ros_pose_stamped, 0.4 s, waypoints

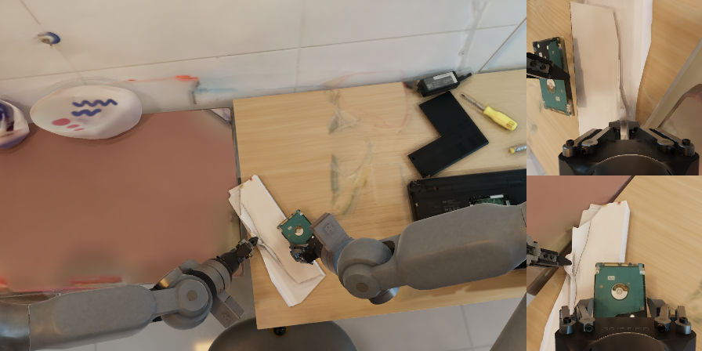R 345 -75 70, 36 23 -90, 55 -83 1, 68. L 353 37 30, 45 -46 -76, -36 69 -63, 9. Camera 186 36 1085, 29 -3 -96, -12 -99 0
right_pose: {position: {x: 0.3452, y: -0.0748, z: 0.0704}, orientation: {x: -0.934, y: -0.282, z: -0.212, w: 0.060}}
right_gripper: {position: 0.0680}
left_pose: {position: {x: 0.3531, y: 0.0371, z: 0.0303}, orientation: {x: -0.255, y: 0.904, z: -0.301, w: 0.166}}
left_gripper: {position: 0.0090}

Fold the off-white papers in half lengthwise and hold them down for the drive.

right_pose: {position: {x: 0.3278, y: -0.0516, z: 0.0618}, orientation: {x: -0.934, y: -0.283, z: -0.208, w: 0.062}}
right_gripper: {position: 0.0272}
left_pose: {position: {x: 0.3539, y: 0.0377, z: 0.0260}, orientation: {x: -0.254, y: 0.904, z: -0.301, w: 0.167}}
left_gripper: {position: 0.0000}
